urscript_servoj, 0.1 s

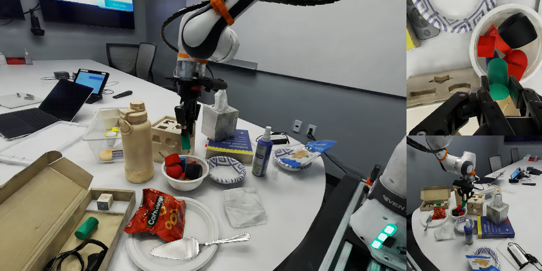R joints -14 19 29 -119 1 132 -10, 542 158 159, -12 14 -98, -36 92 17, 30. Camera 75 565 446, 63 -65 -43, -70 -71 6
servoj([-0.2527, 0.3294, 0.4990, -2.0771, 0.0117, 2.3094, -0.1711])
rq_move(168)

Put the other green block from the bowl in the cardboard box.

servoj([-0.2346, 0.2657, 0.5523, -2.1263, 0.0509, 2.3346, -0.1531])
rq_move(254)
